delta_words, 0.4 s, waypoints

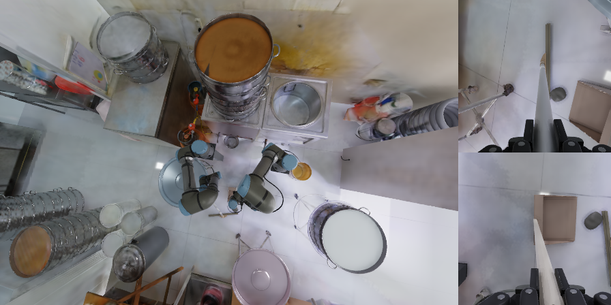R -71 1400 -285, 2 100 -2, -7 -2 -100, 19. L -314 1396 -335, 5 85 -53, -9 53 84, 22. Camera 1318, -9 99 13, 100 9 0

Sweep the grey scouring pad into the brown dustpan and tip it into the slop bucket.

R left 1 down 1 near 1 tipaway 0 close 18 L right 12 up 13 away 19 tipaway 2 cw 1 close 22
